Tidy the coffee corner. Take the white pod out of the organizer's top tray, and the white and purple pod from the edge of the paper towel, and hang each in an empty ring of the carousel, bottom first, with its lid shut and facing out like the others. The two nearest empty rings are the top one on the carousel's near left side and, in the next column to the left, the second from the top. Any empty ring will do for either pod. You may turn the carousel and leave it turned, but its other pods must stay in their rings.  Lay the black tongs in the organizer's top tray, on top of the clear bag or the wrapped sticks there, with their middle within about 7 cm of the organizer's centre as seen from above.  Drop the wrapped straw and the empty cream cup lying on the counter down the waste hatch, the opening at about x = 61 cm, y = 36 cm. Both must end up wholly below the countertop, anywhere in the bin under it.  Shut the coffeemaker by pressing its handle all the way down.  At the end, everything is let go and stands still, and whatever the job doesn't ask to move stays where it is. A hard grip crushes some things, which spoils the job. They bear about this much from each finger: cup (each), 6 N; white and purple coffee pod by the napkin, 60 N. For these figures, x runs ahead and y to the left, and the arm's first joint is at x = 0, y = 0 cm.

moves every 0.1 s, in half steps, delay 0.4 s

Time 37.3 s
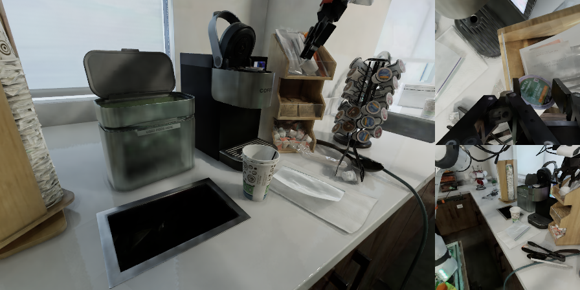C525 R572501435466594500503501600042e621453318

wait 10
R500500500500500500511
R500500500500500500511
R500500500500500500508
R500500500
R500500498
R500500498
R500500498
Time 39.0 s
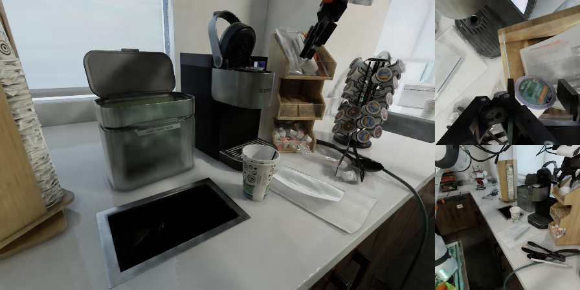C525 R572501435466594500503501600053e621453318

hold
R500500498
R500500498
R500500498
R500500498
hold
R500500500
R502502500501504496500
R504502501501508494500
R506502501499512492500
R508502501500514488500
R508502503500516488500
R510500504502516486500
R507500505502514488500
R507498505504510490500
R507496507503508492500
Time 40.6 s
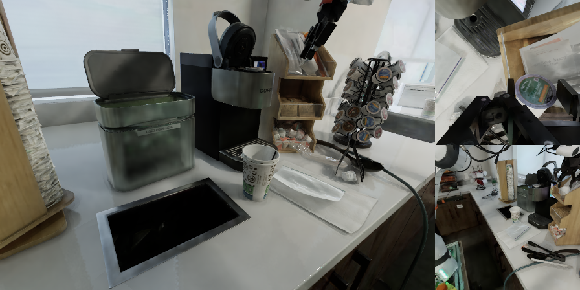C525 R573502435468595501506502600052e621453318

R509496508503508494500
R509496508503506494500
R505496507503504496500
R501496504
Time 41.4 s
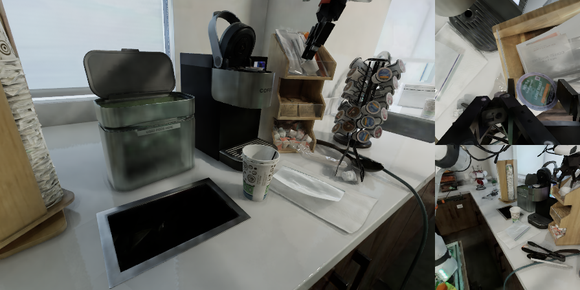C525 R574501436472596502512501599052e620453318

hold
R499502504
R501502506
R501502506
R501502506
R501502506
R501502506
R501504506
R499504504
R500504502
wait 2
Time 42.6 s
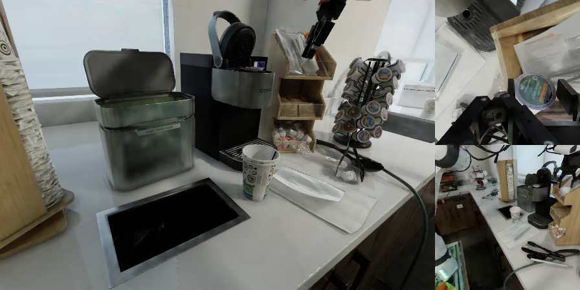C525 R574501436473596503512500599052e620454318

R496498497
R497498495
R497498495
R497498495
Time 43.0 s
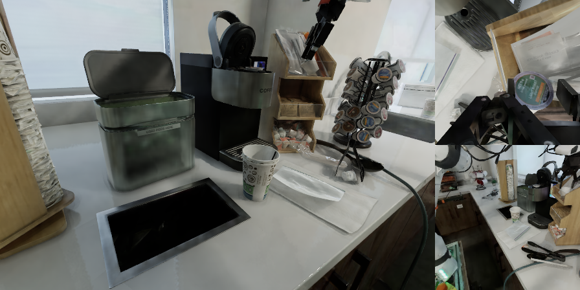C525 R574502437473596503512500599052e620454319

hold
hold
hold
hold
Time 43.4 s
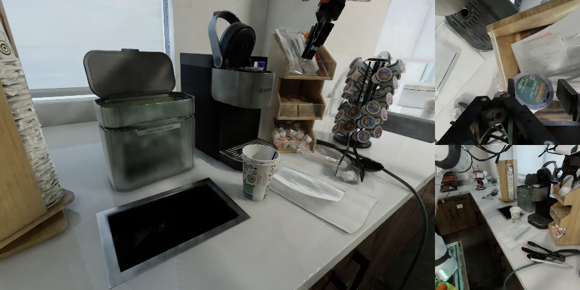C525 R574501437473596503512500599052e620454319

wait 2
R504500499500506498500
R510500500501510496500
R510500500501510496500
R508500499501510496500
R508500499501508496500
R508500499501506496500
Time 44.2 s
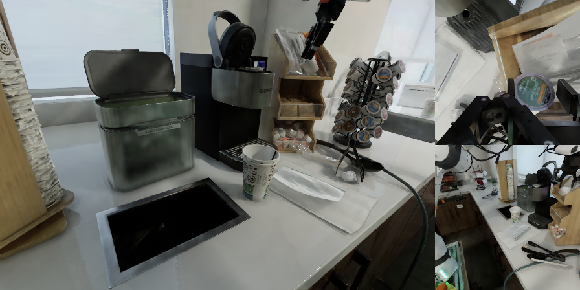C525 R574501437472596503512501599052e620454319

R508500499501506496500
R508500499501506496500
R508500499503504496500
R508500499
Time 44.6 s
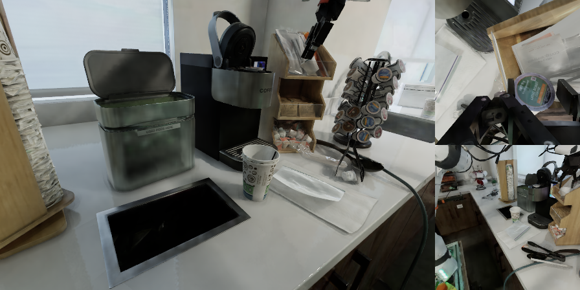C525 R574501437472596503514501599052e620454319

R504500499
hold
R499502496
R500504498
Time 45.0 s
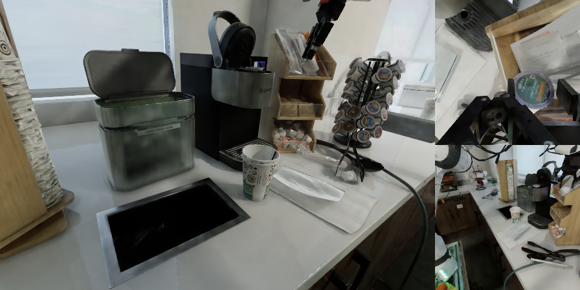C525 R575501437474596503516501599052e620454319

R500502498
hold
hold
hold
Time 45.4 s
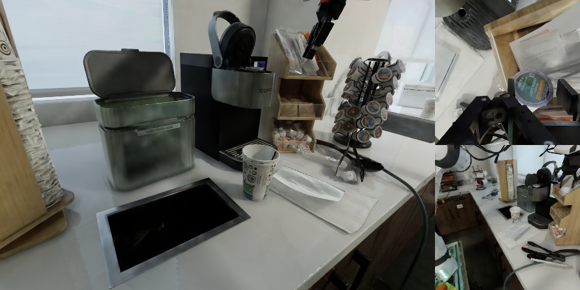C525 R575501437474597504516500599052e620453318

hold
hold
R500500502500500500495
R500500502500500500495
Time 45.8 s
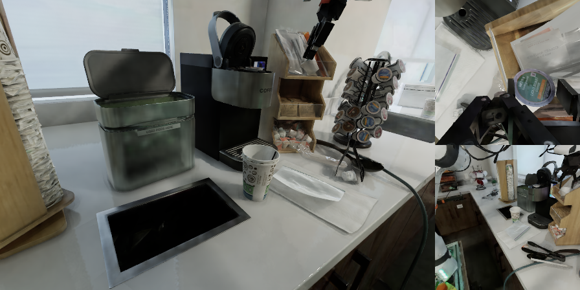C525 R575501436474596504516500599052e620453317

hold
hold
hold
hold
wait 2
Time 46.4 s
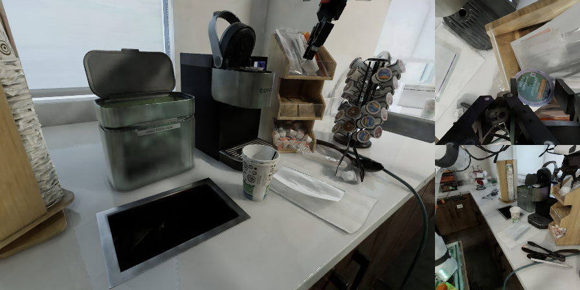C525 R575501437474596504516500599047e620453317

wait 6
R500494502
R500488502
R500482502
R500478500
R502484500
R502490498
R503496496
R503498496
R503498496
R503498496
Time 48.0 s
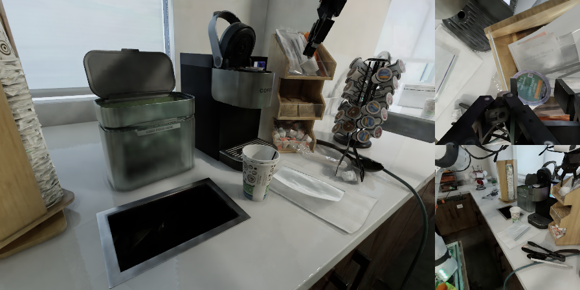C525 R574499437474596506516498599047e620453317

hold
hold
R498502502
R496502501
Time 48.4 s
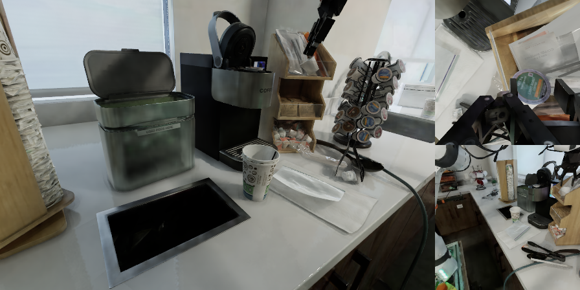C525 R575498437474596505516499599047e620453318

R496502501
hold
hold
hold
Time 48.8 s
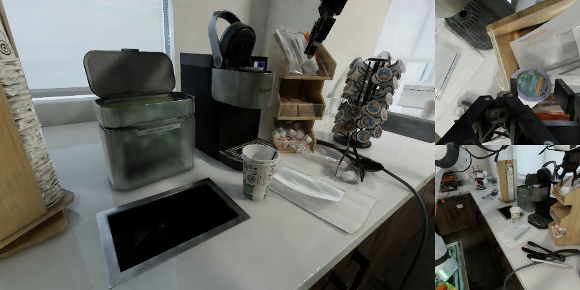C525 R575498437474597504517500599047e620454318

hold
R498498498500500500505
R498500498500500500505
hold
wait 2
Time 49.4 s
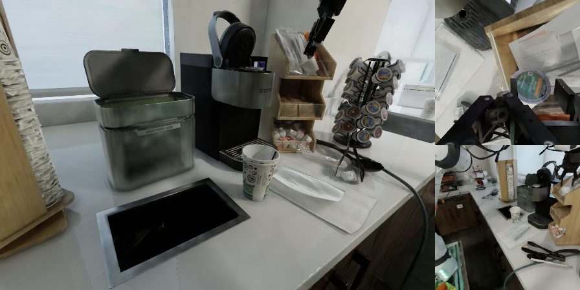C525 R575499437474597504517500599048e620454318

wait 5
R500506500498502498500
R500512500499506494500
R500512502499506494500
R502516502499504494500
R503518505499504492500
R505518505501502492500
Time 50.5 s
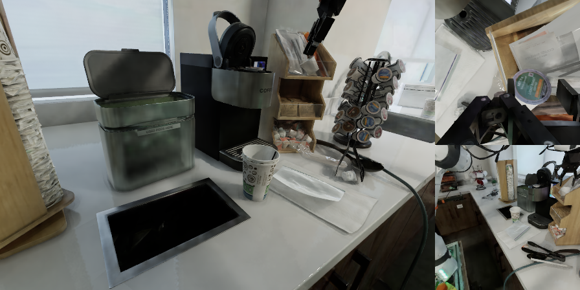C525 R574499437474597504518500598053e620454319

R507516505501502494500
R505512505
R507508505
R507508505
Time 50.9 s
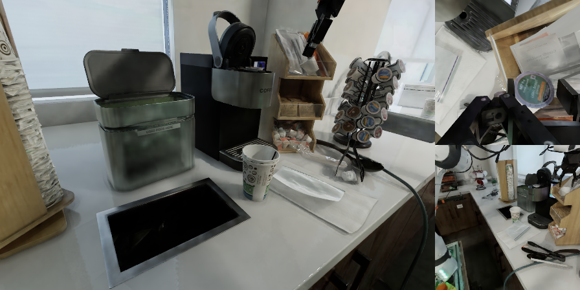C525 R574500436476597504519501598053e619454319

R507506505
R505506505
R503506505
R501504504
hold
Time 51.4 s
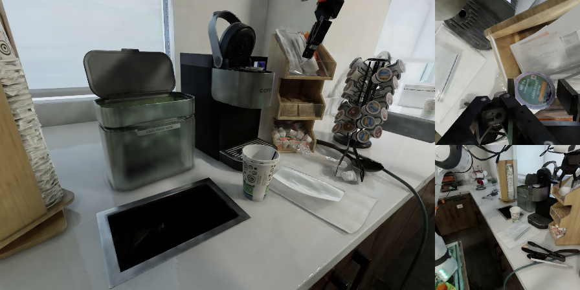C525 R574501436477597503520501598053e619455319

hold
hold
hold
hold
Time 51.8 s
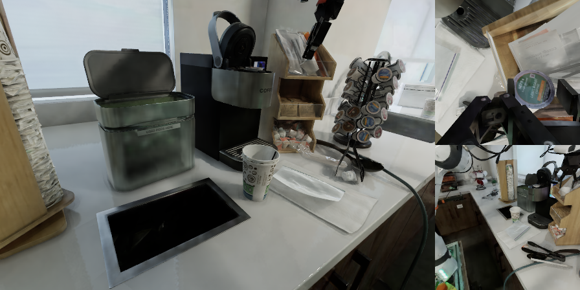C525 R574502437478597504520501598053e619455319

hold
R500500498500500500494
R500500498500500500494
hold
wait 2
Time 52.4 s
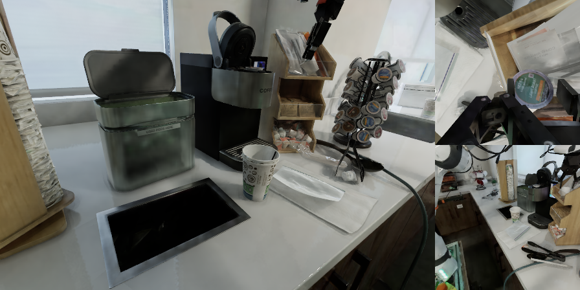C525 R574502437478597504520500598049e619455319

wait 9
R500498500500500500506
R500498500500500500506
hold
hold
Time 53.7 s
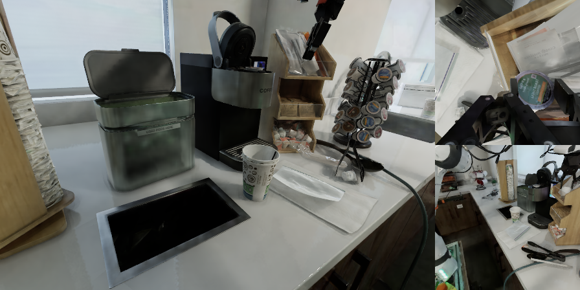C525 R575502437478597504520500598047e619455319

hold
hold
hold
hold
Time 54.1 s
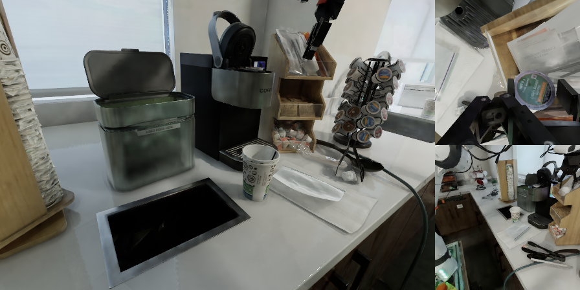C525 R575502437478597504520500598052e619454318

hold
hold
R500500500500500500494
R500500500500500500494
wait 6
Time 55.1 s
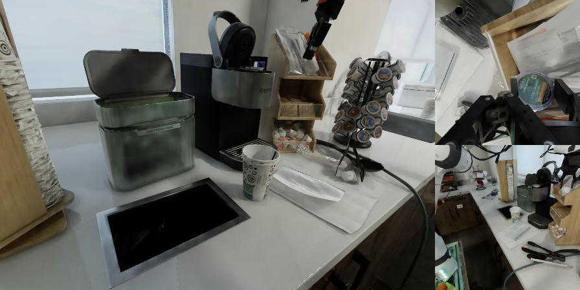C525 R575501437478597505520500598046e619454318

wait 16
R498494500
R498488500
R498482500
R498476500
R500478500
R500482500
R502488498
R502492498
R502494498
R502494498
R502494500
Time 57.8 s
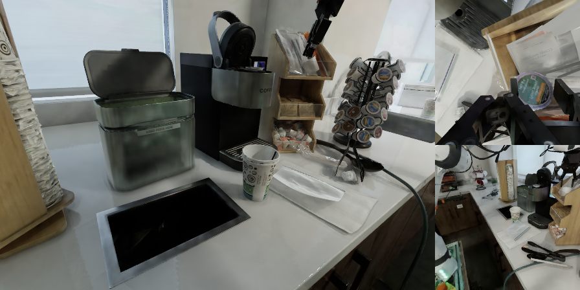C525 R574499437478597505521499598046e619454318

R502496502
R501498504
R499502506
R497504506
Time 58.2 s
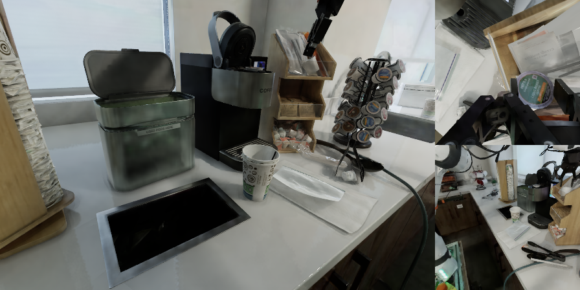C525 R574499436478597505520500598046e619454318

R495506505
R495504503
R498502502
hold
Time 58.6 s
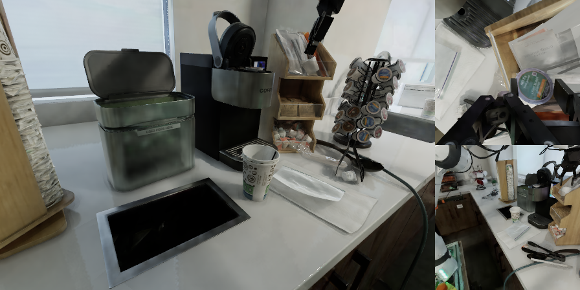C525 R575498437478597504520500598046e619455319

hold
hold
hold
hold
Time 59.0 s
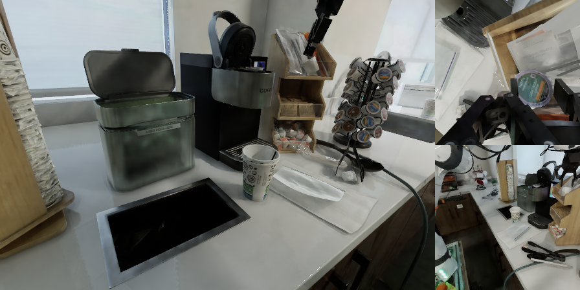C525 R575499437478598504520500598046e619455319

hold
R498500498500500502506
R498500498500500502506
R498500498500500500505
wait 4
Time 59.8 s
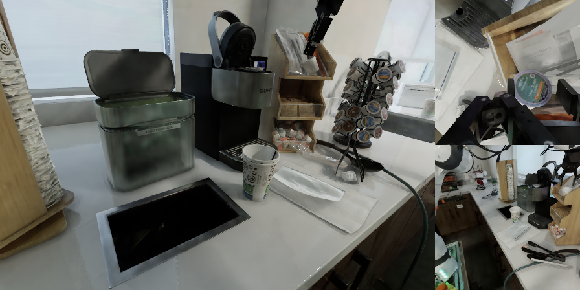C525 R575499437478598505520500598052e619455320

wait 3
R502504498498506498500
R505510497499514494500
R505512497499514494500
R507516497499512492500
R509518497499508492500
R512516500501506492500
R512514502503504494500
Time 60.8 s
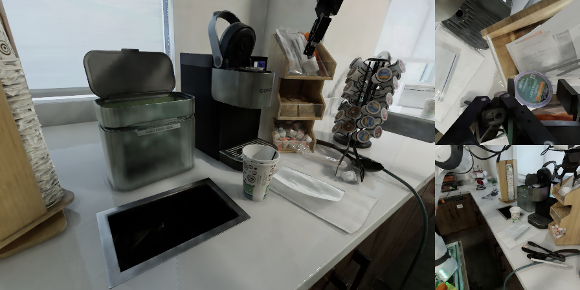C525 R574499437479598504525501597052e619455319

R512510504503502494500
R512508504
R512504504
R510504504
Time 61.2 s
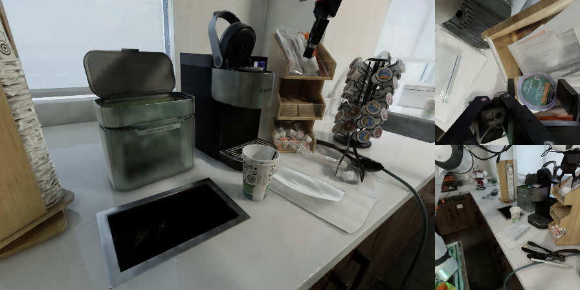C525 R574501436481598504528502596052e618455319

R508504503
R504502501
hold
hold
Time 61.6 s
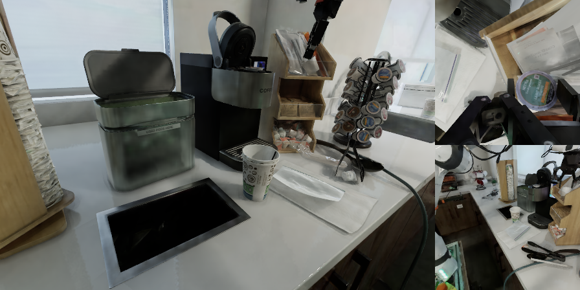C525 R575502437482598504528501596052e618455319

hold
hold
hold
hold
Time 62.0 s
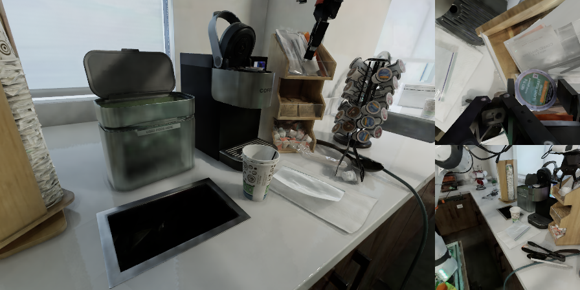C525 R575502437483598505528500596052e618455318

hold
R500500500500500500495
R500500500500500500495
hold
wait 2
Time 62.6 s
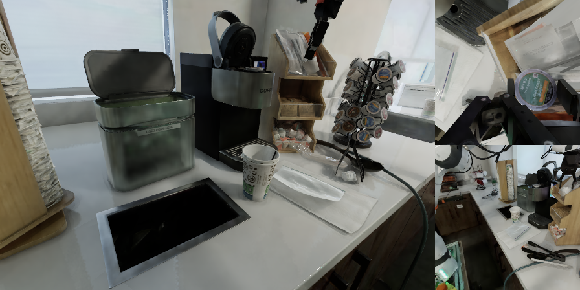C525 R575502437483598505528500596052e618455318

hold
hold
hold
hold
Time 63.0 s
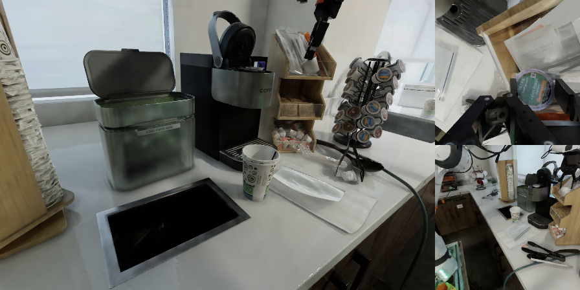C525 R575502437483598505528500596047e618455318

hold
hold
hold
hold
hold
R500500500500500500505
R500500500500500500505
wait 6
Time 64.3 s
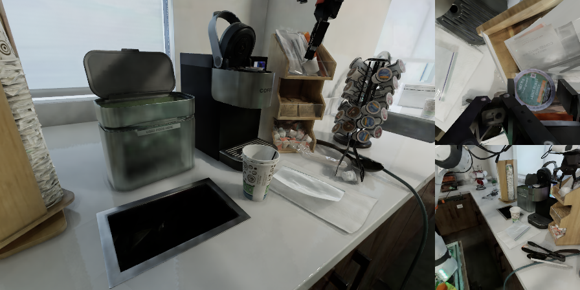C525 R576502437483598505528500596053e618455318

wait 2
R502502500499500496500
R504504501497500491500
R502504500497500491500
R500502500497500493500
hold
R499500504
R499500504
R499500508
R500500510
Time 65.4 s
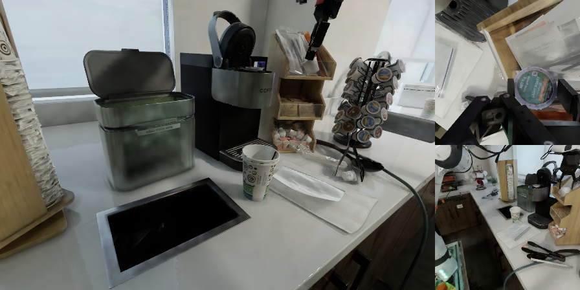C525 R576502436485599505528499596053e617455318

R503500509
R503500507
hold
hold
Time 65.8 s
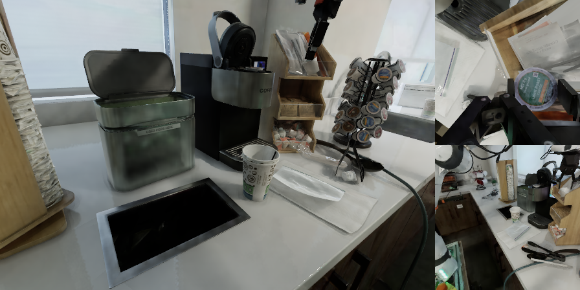C525 R575502436487599504528500596053e617456319

hold
hold
hold
hold
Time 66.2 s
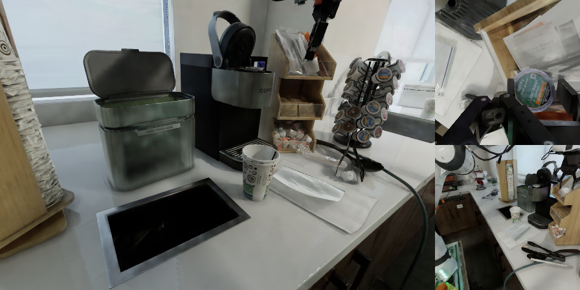C525 R576502437487599504528500596053e617457320

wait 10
R498500498500500502495
R498500498500500502495
hold
hold
hold
hold
hold
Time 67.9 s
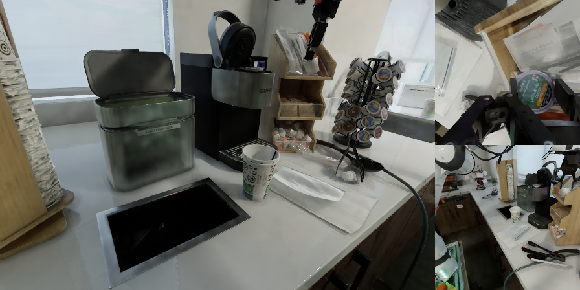C525 R576502437487599504528500596047e617457320

hold
hold
hold
hold
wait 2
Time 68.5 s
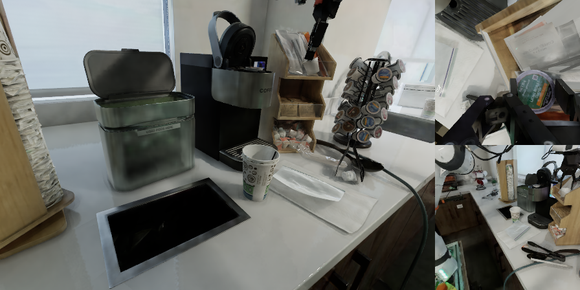C525 R576502436486599504529501596047e617456320

hold
R500500502500500498505
R500500502500500498505
hold
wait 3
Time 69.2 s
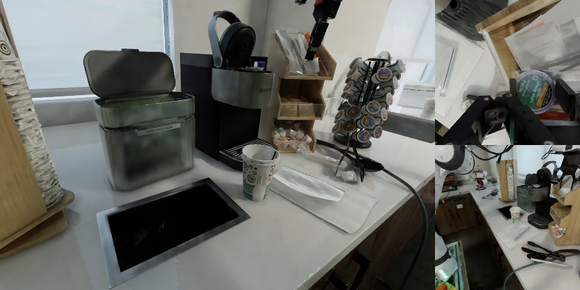C525 R576502436486599503529501596053e617456320

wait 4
R501478504506500501500
R501456504510500502500
R502448502512492500500
R503446496512484498500
R503462494511470494500
R503478494512460490500
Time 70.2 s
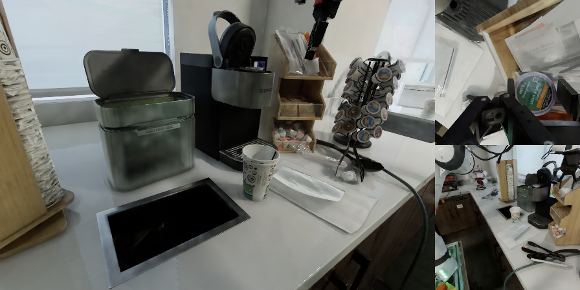C525 R575501437486599505528499596053e617456319

R501492494510452487500
R499498494510450485500
R499500494508448485508
R499500494508446485508
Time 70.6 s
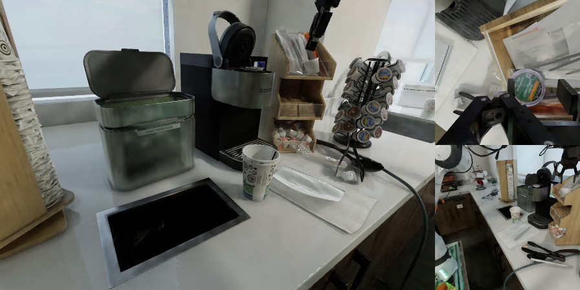C525 R576494437487599510517493598053e617455318

R499500492508446485507
R501498492508446485500
R500498490507446483500
R500498488505446483500
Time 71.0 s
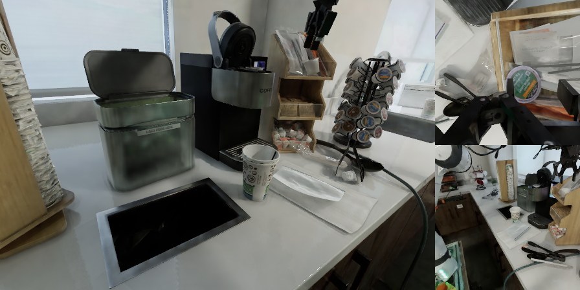C525 R575495437493599512491488599061e616454317

R500500486505446483500
R502500488505446485500
R502500488503446484500
R504500486501446482500
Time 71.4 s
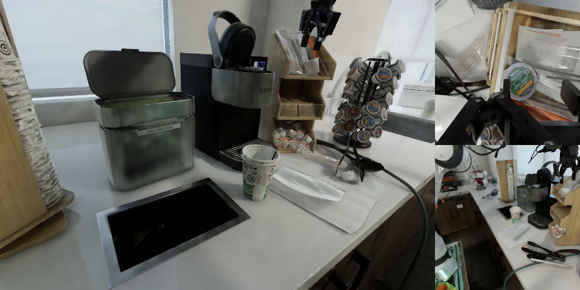C525 R575494437499599515461486591061e615454317

R505502485501446482500
R503502484501446482500
R503502484499446482500
R503502484499446480500
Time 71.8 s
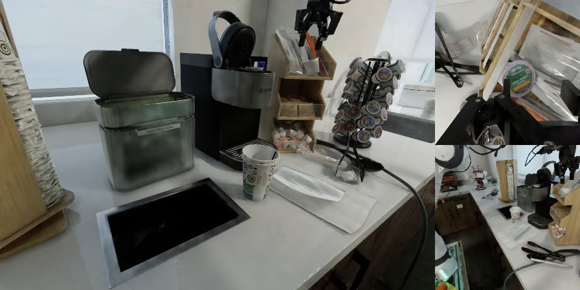C525 R575494437504598517437489577061e615454316

R503502484499448480500
R503502484497448479500
R503502484497446479500
R504502486495446479500
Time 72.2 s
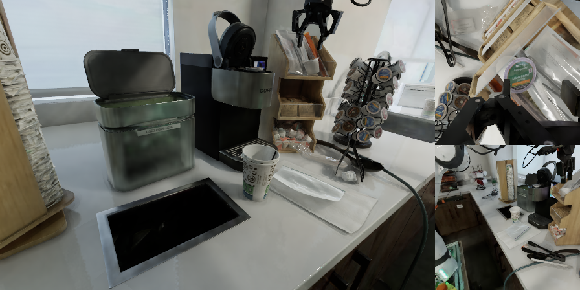C525 R575494437508598519421495560061e614454316

R504502486495446479500
R504502486495448479500
R504502486493448479500
R505502485493448479500
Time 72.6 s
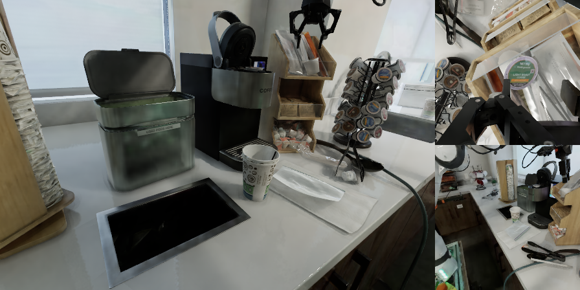C525 R575494436514597522408505538061e613454315

R505502485494448477500
R506502485492448476500
R505500485492448476500
R504500486490448476500
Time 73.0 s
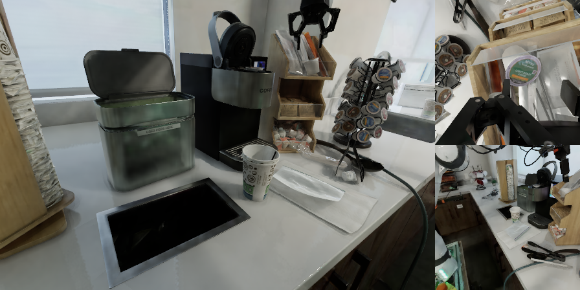C525 R574494436518595524402516513061e612454315

R506500487490448476500
R506502485490448476500
R506502485491462482500
R506502487494476489500
